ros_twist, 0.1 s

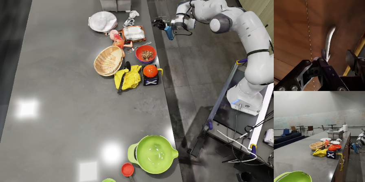R 798 -318 -76, 93 11 -35, 32 26 91, 38. Camera 281 767 1033, 24 -38 -89, -85 -53 0

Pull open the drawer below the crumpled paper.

twist: {linear: {x: 0.033, y: 0.005, z: -0.017}, angular: {x: 0.00, y: 0.00, z: 0.00}}
gripper: {position: 0.038}
